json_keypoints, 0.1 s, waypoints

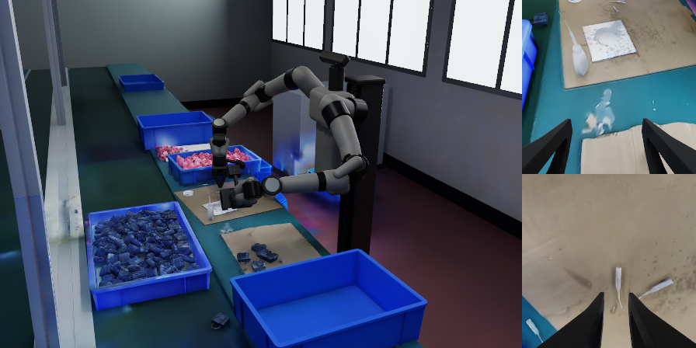R 399 -232 42, 0 0 -100, 29 96 0, 20. L 462 178 135, -5 -84 -54, -100 6 0, 57. Camera 898 1707 817, -31 -89 -34, -94 33 0
{"right": {"points": [398.9, -232.2, 162.2, 393.4, -251.3, 42.2, 404.8, -213.1, 42.3]}, "left": {"points": [468.0, 278.6, 199.2, 423.0, 179.9, 134.9, 500.1, 175.3, 134.5]}}

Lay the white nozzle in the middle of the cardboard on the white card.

{"right": {"points": [398.6, -229.7, 160.6, 393.2, -248.8, 40.6, 404.5, -210.4, 40.6]}, "left": {"points": [467.9, 282.3, 199.4, 423.9, 183.3, 134.7, 501.9, 179.5, 134.6]}}
